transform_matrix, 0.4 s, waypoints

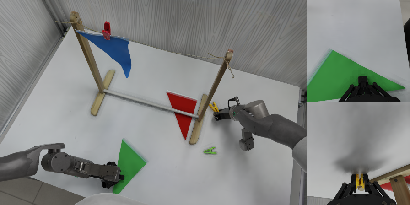R 536 -120 16, 29 30 -91, -71 70 1, 15. L 178 159 17, 11 -69 -72, -99 -15 -1, 0. Camera 134 23 897, 38 13 -92, 31 -95 0
right matrix: -0.641 -0.710 0.292 0.536 -0.641 0.705 0.304 -0.120 -0.421 0.008 -0.907 0.016; gripper: 0.015
left matrix: 0.104 -0.988 0.112 0.178 -0.709 -0.153 -0.689 0.159 0.698 -0.008 -0.716 0.017; gripper: 0.000

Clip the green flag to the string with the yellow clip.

right matrix: -0.643 -0.707 0.295 0.537 -0.638 0.707 0.304 -0.121 -0.423 0.007 -0.906 0.024; gripper: 0.011
left matrix: 0.047 -0.998 0.045 0.198 -0.704 -0.065 -0.707 0.163 0.708 0.001 -0.706 0.030; gripper: 0.025
